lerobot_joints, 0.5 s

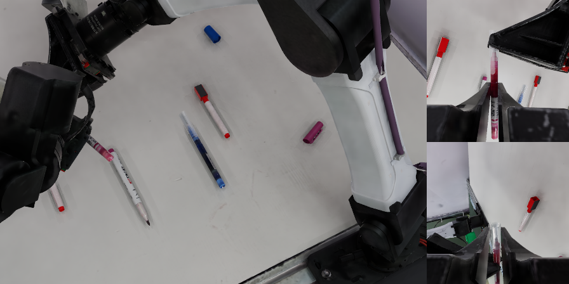R joints 23 121 83 -11 -56 38, 368 18 109, 1 91 -41, 14 -41 -90, 14. L joints -52 92 57 -12 -31 -73, 304 10 115, 76 -15 -63, 29 -78 55, 9. Camera -116 13 703, 46 -23 -86, -45 -89 0
{"right_j1.pos": 23.2, "right_j2.pos": 121.2, "right_j3.pos": 83.2, "right_j4.pos": -10.8, "right_j5.pos": -56.3, "right_j6.pos": 38.2, "right_grip.pos": 17, "left_j1.pos": -51.7, "left_j2.pos": 92.2, "left_j3.pos": 57.4, "left_j4.pos": -12.3, "left_j5.pos": -30.7, "left_j6.pos": -72.7, "left_grip.pos": 10}

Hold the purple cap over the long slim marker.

{"right_j1.pos": 17.7, "right_j2.pos": 120.3, "right_j3.pos": 91.3, "right_j4.pos": -34.0, "right_j5.pos": -57.8, "right_j6.pos": 17.6, "right_grip.pos": 40, "left_j1.pos": -51.7, "left_j2.pos": 92.0, "left_j3.pos": 57.6, "left_j4.pos": -13.2, "left_j5.pos": -29.7, "left_j6.pos": -71.7, "left_grip.pos": 0}
